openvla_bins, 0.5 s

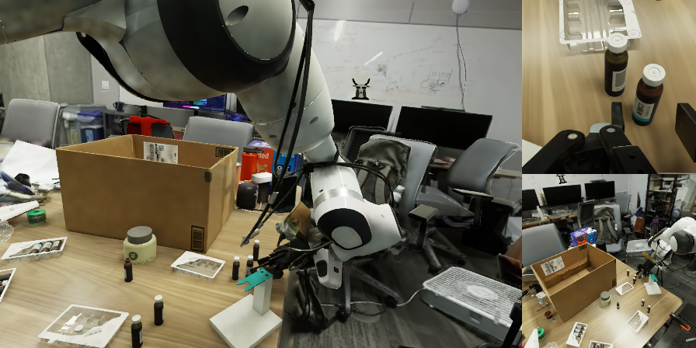R -6 238 663, -79 42 45, 39 -21 90, 37. Camera 449, 9 -96 -27

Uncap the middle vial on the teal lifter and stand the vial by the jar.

119 133 133 128 128 128 116
